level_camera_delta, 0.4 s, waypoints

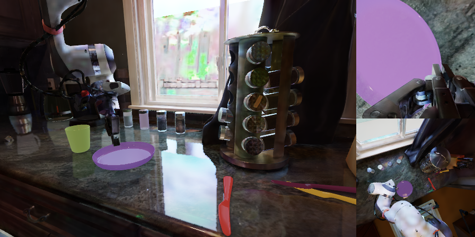R -225 225 619, 23 90 -36, -50 43 75, 3. Camera 252, -1 23 97, 100 3 0

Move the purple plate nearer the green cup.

R501499499501500499512
